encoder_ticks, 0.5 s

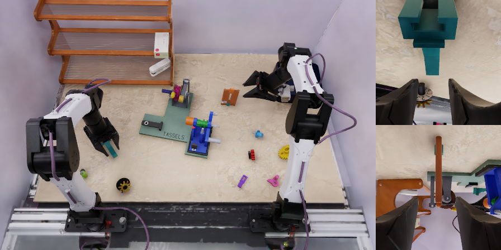R joints -5 135 123 -76 -30 90, 475 -231 108, 5 49 -87, -100 9 0, 49. L joints 3 101 66 -62 4 -33, 248 284 52, -13 -9 -99, 59 -81 -1, 41. Camera -154 12 966, 48 -1 -88, 0 -100 1
1988,3589,3445,1180,1710,3074,49,2079,3200,2797,1344,2099,1673,41

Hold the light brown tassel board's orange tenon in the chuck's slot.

1988,3589,3445,1180,1710,3074,49,2081,3184,2802,1340,2098,1681,41
